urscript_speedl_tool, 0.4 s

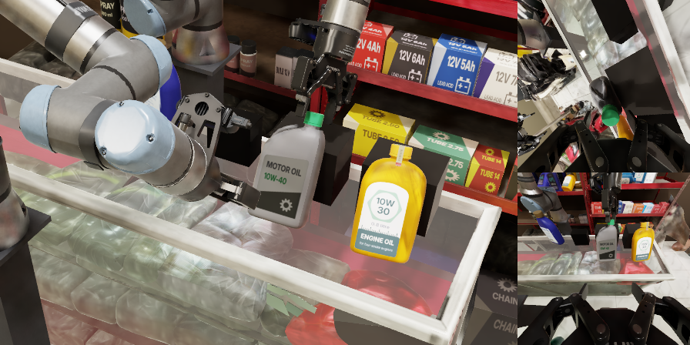R -32 665 814, 29 74 60, 90 0 -44, 87. L 125 706 1084, -25 84 -48, 73 49 48, 74. Camera 894, 2 61 79, 100 -3 0

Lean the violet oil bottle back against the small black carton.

speedl(in_tool([0.000, 0.000, 0.000, 0.00, 0.00, 0.00]), a=5) # right
rq_move(0) # right
speedl(in_tool([-0.005, -0.008, -0.044, 0.01, 0.00, 0.00]), a=5) # left
rq_move(0) # left
